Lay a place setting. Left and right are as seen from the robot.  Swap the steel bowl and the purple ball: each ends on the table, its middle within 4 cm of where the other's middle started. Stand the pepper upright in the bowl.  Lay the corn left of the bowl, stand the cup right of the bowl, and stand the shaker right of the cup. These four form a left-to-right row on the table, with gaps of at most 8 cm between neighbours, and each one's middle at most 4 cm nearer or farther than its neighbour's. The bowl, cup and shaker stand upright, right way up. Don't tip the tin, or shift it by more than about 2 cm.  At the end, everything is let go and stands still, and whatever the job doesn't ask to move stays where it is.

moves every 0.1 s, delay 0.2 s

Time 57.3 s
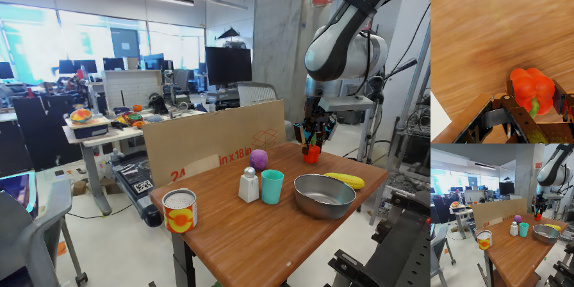C520 R571565405500600501404500473041e602425318

R501501497499501500460
R501501497499501500460
R501501497
R501501497
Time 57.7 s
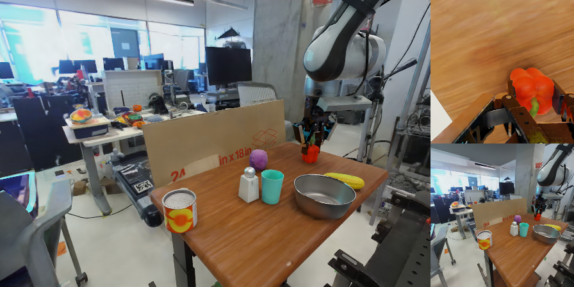C520 R571565405500600501404500473041e602425318

R501501497
R501501497
R501495497
R501488497
R501477497
R501466498
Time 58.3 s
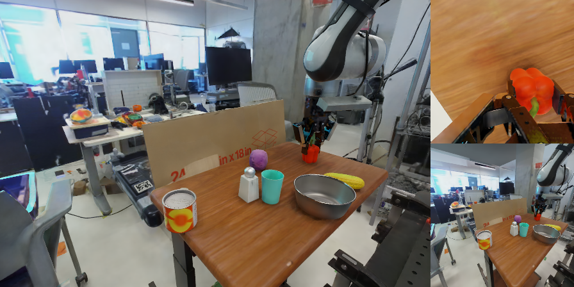C520 R571565405500600500403500474041e602424318

R500467499
R500471500
R500478499
R501484498
